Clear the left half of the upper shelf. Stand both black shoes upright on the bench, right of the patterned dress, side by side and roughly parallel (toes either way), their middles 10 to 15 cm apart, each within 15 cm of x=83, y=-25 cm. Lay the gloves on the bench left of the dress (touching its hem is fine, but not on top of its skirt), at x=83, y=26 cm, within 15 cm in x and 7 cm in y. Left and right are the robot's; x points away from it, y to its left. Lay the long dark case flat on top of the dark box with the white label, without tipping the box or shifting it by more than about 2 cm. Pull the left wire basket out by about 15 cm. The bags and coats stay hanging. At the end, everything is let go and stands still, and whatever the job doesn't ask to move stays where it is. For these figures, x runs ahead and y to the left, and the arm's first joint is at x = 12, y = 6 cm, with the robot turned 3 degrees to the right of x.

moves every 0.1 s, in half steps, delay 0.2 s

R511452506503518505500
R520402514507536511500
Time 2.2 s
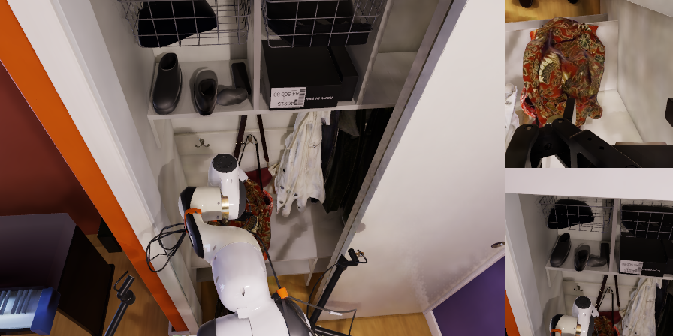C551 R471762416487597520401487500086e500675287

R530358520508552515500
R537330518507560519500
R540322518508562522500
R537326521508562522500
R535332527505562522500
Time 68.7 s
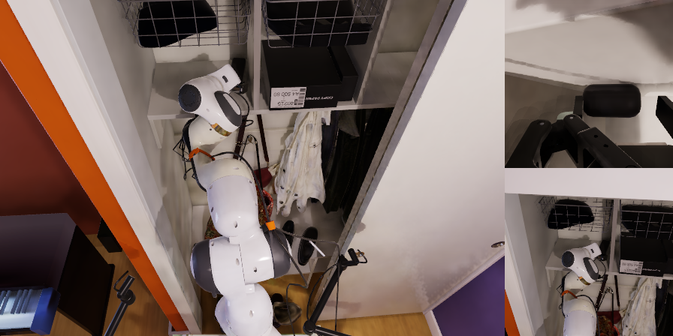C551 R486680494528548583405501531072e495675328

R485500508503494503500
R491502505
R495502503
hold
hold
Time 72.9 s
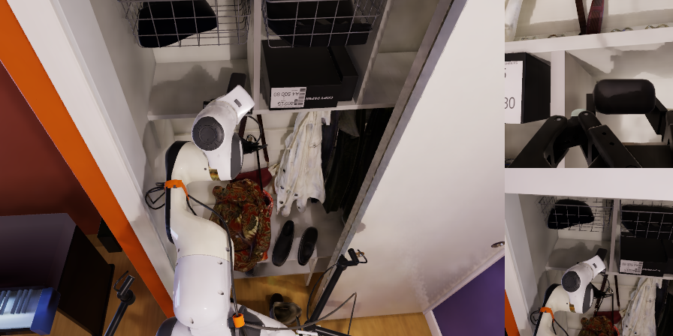C551 R489666447510547588401498512052e481680281

R516472331500492497490
R506478380501492496490
R495486431501492496490
R488492477498494496490
R486496504498494496490
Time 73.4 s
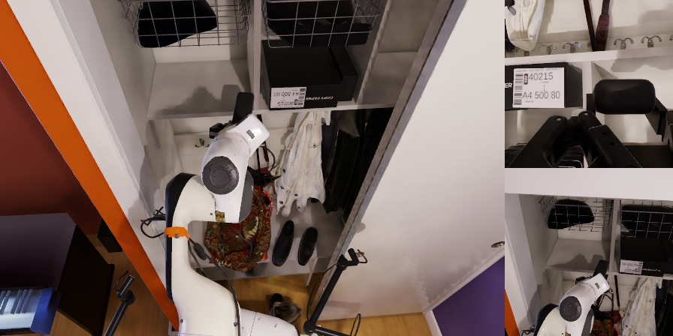C551 R494662419508546588401498510052e482691260

R487490515498496496490
R487486515498494496490
R486482514
R488482511
R492484509
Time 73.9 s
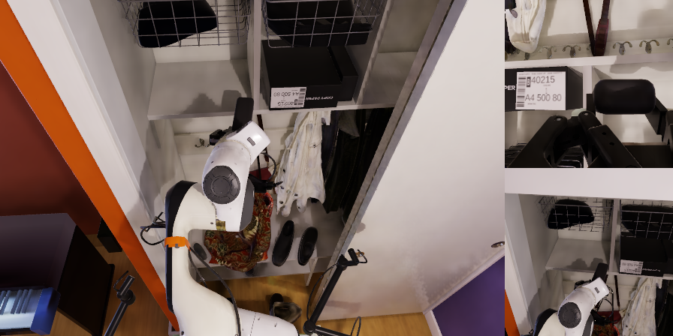C551 R494664418507547588400499509052e483693258

R496490505
R502496501
hold
R503502497
R504502495
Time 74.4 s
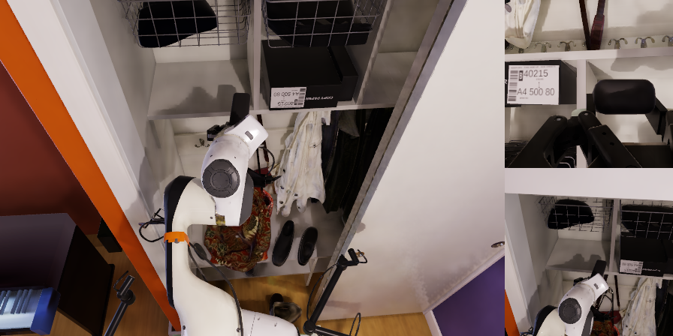C551 R492662420506547588400500507052e484691259

R504502495
R504502495
R504502495
R503500497
R503500497
R501500496
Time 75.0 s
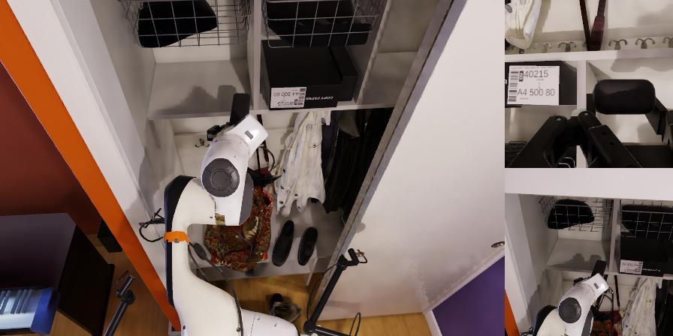C551 R492662420506547588400500507052e484691259

R555486496500504500490
R608470496500506500490
R653454500500506500490
R674446504500506500490
R668446530499504502490
R656450557497504500490
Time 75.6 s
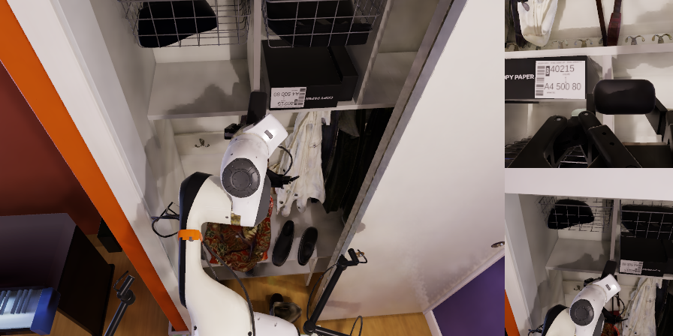C551 R507658417509546588401500511052e486690260

R612466603
R577478642
R544488669
R530490686
R526490688
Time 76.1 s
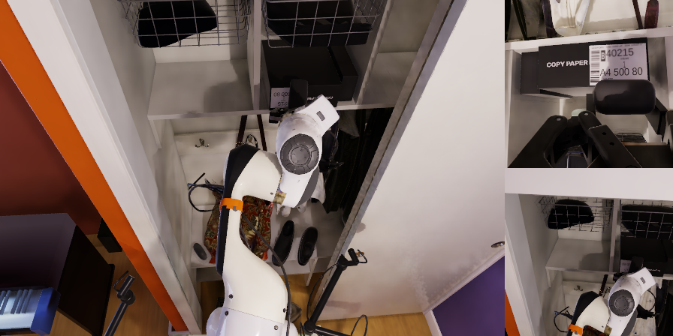C551 R533653426512548587401499514052e493682272

R526490688
R523490673
R521490660506500499490
R515494642507500501490
R509496627507498501490
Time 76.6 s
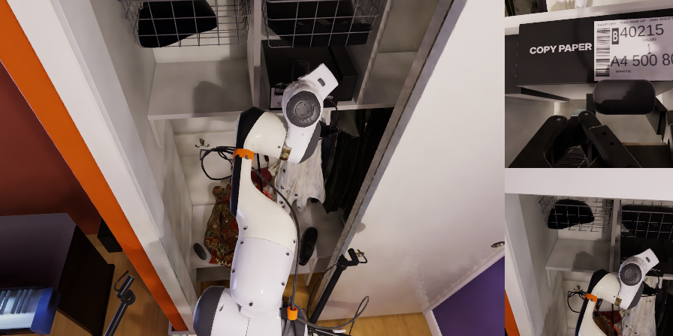C551 R538655456512550586401500514052e499673296

R502506601507498501490
R500516578506498502490
R496514551506498502490
R495514535505498504490
R492514525
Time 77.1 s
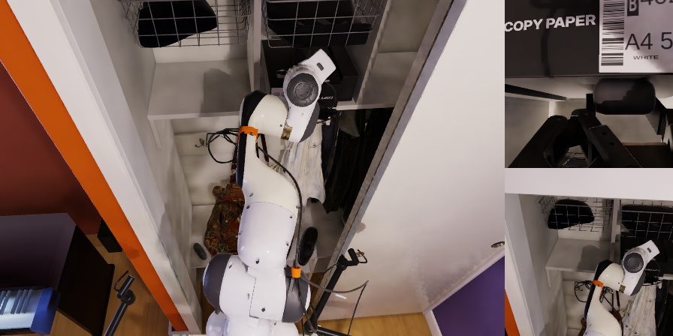C551 R540657473513549586401502514052e502672312

R492514522
R492514522
R492514522
R493514520
R496514515
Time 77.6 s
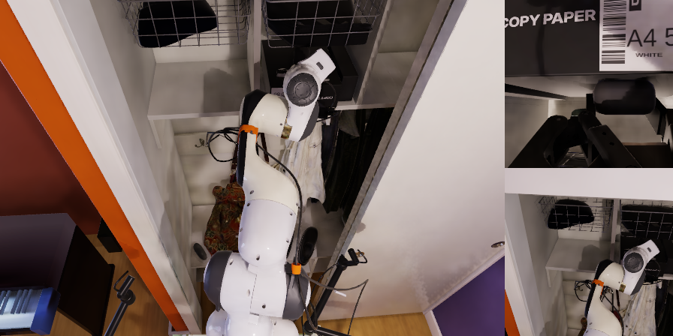C551 R540657474513548587401501514052e502672313

R494514511
R495512509
R496512507
R495512506
R496512505
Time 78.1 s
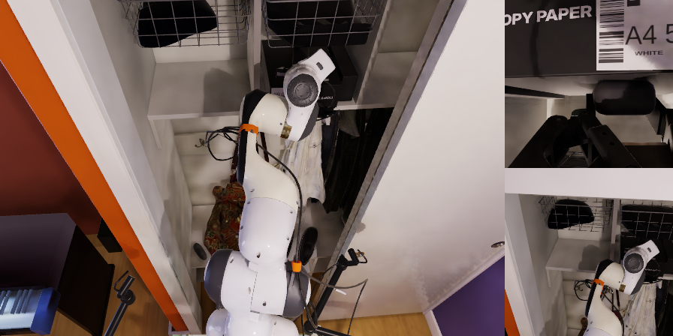C551 R540657476512546588401500514052e503672314

R496512505
R496512505
R497512503
R497512503
R497512503
R497512503
R497512503
R497512503
R497512503497500500518
R497510503497500500518
R497508503497500500518
R497502500499500502513
R498476462
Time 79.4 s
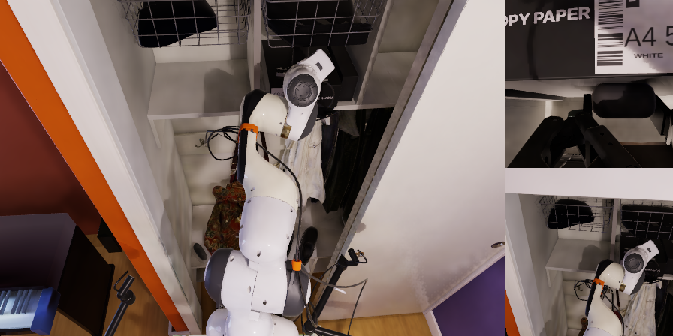C551 R539658477512547587401500513061e503672315

R495460428
R489450400
R484442378502502504500
R460428355505506519505
R439418342505510535505
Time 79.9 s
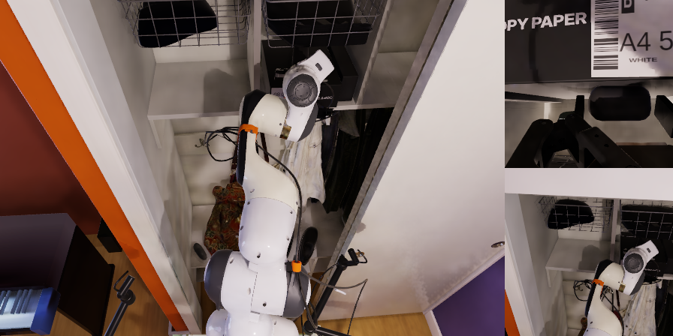C551 R539657474511547587401500513070e502672312

R417408337508514550509
R400404339508518559505
R391404350509520565509
R391406362509522567505
R392408389507524570506
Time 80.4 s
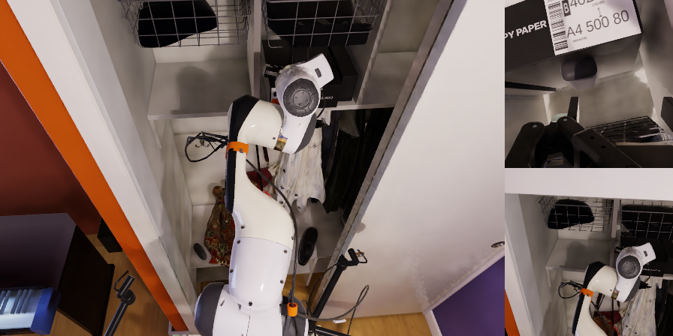C551 R526641452503546589405475516080e499673296

R394410412505526572500
R395408439502526572500
R395404460502526572500
R396404478501526574500
R398402491501524574500
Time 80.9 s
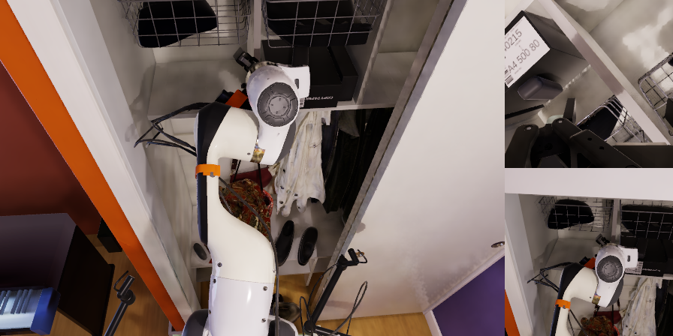C551 R504625436493541591427435523086e493676286

R398400507501524574500
R401400516501524574500
R414408538499524567500
R427418556497522560500
R451434574497520547500
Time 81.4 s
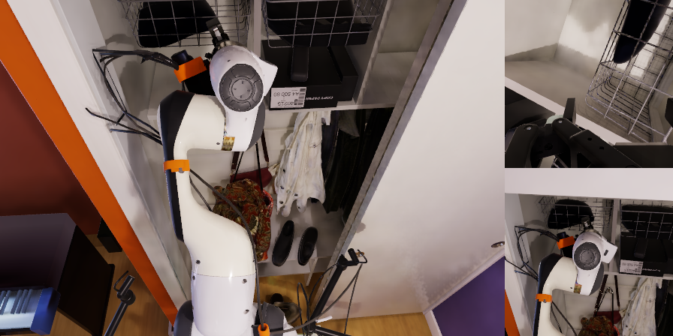C551 R481610437485535593471409529086e490674295

R474444588498518537500
R493456562499514523500
R504460532501510514500
R509464502501508508500
R506466484502508504500
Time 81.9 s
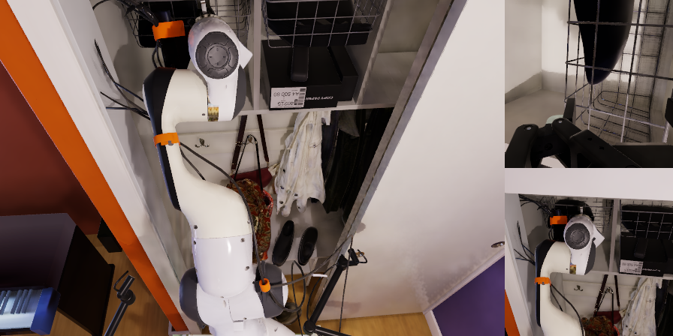C551 R473605453483534593492406533086e491673311

R499472476502508501500
R499478476502510501500
R498484480500508500500
R503494487500506500500
R504500493
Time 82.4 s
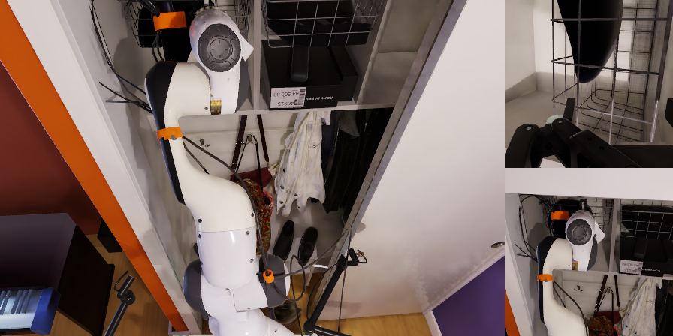C551 R474601451484532593495405532086e492673314

R504504498
R502506501
R502506501
R499506502
R500504500
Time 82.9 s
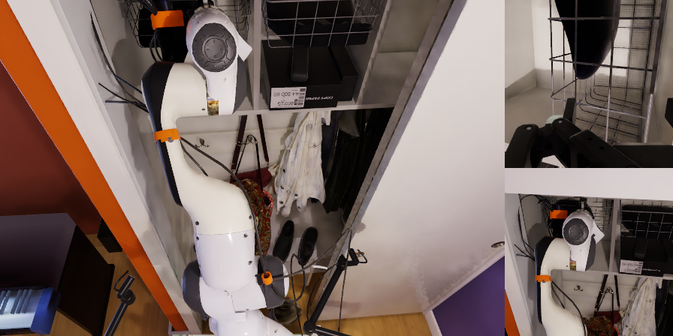C551 R474600450486532594495405532086e491673314

hold
hold
hold
hold
hold
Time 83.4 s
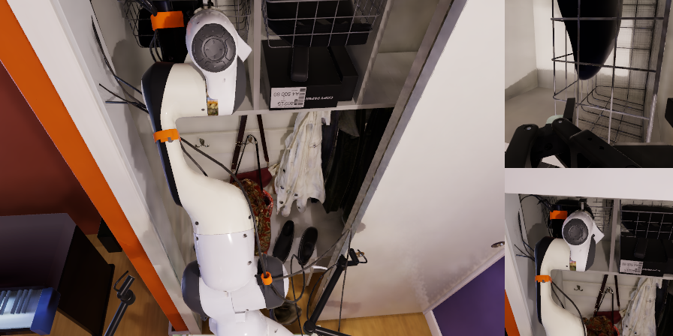C551 R474601450486533593495405532086e491673314

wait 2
R500498528497500500500
R498498553
R495498571494498501500
R495496581493496502500
R501496568492494506500
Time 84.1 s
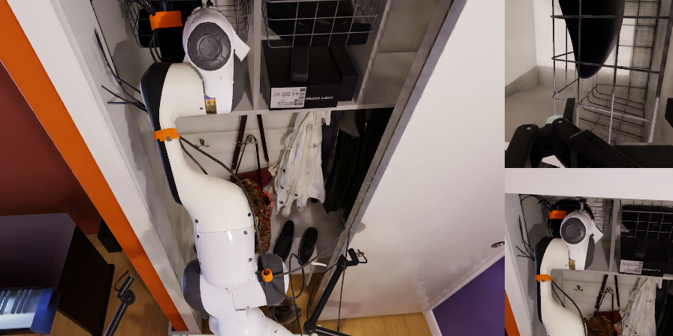C551 R474602453489534593494406533086e492673317

R503496552492492509500
R504504532491492511500
R499514517491492508500e511518559
R495522506489492507500
R493528499491494505500
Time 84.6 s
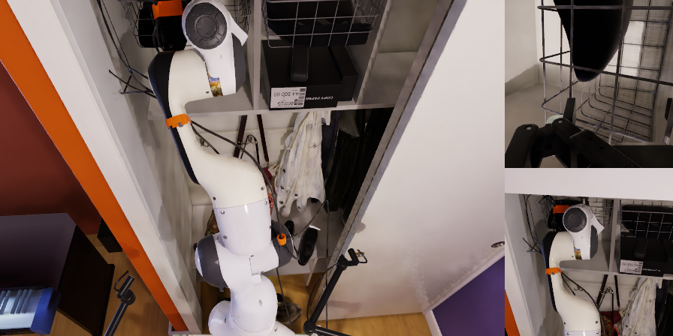C551 R474604463490538592493408538086e496676333

R495524493490496502500
R495528491489496501500
R496528486488498498500
R497526482488498498500
R498526465487498497500
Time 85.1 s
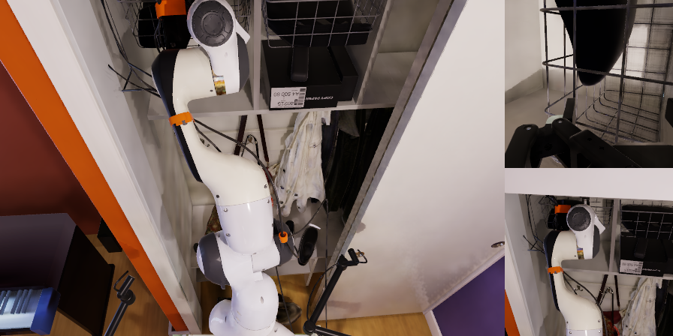C551 R474605464487540591495408540086e497676334

R498526449487498497500
R502526413485498496500
R505526382484498494500
R507526357487500494500
R507526345489502494500
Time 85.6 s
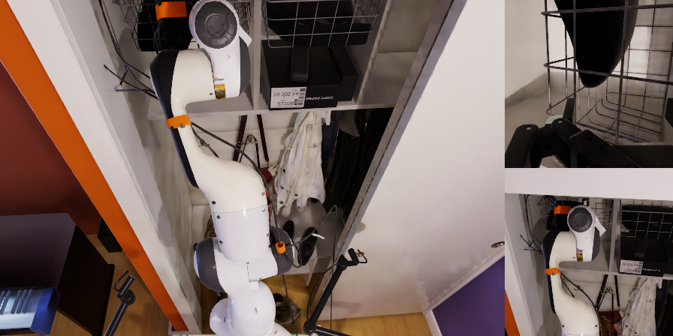C551 R474605457485542590496409542086e495675327

R509526341492502494500
R508530343492502494500
R506528377494500495500
R503526412494498498500e485510418
R500510453497496497500e502504460
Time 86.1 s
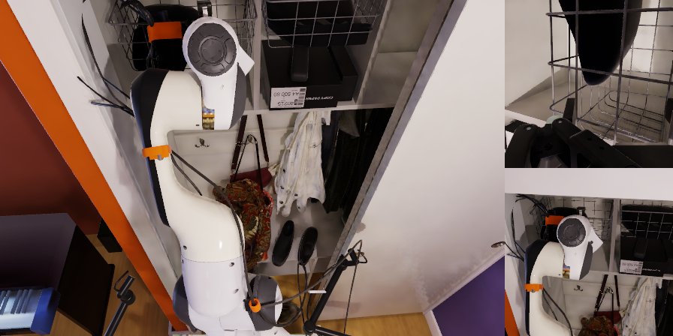C551 R476605432487544589495410544086e487673305

R496494483498494499500
R496476499501494498500
R496458505504494498500
R499458473506494499500
R499464442504494501500
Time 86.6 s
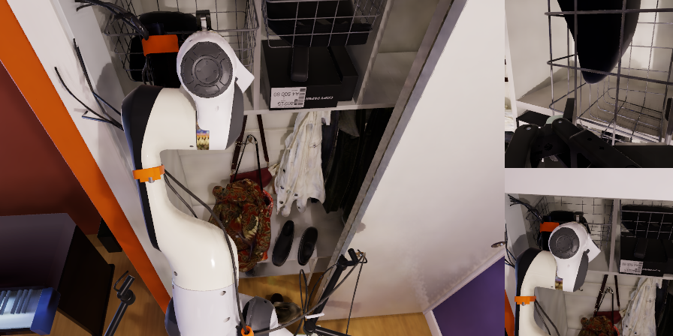C551 R476603423489543589495410543086e485675296

R500480406504494501500
R497490381504494501500
R494500404503492500500
R491510438500492500500
R492514475498492499500
